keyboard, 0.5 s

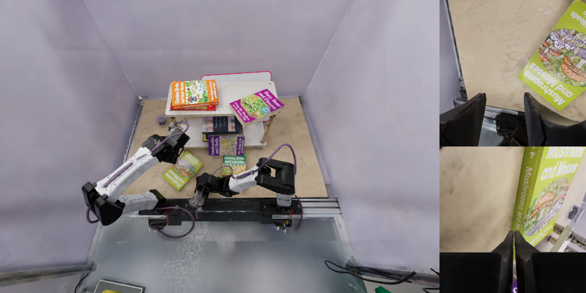R -125 914 314, -71 66 23, -61 -75 27, 0. L -263 753 372, -33 79 52, 90 43 -8, 45. Camera 952, -1 87 49, 100 1 0

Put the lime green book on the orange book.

L> a17 f42 w2 k4 q17 l10 z6
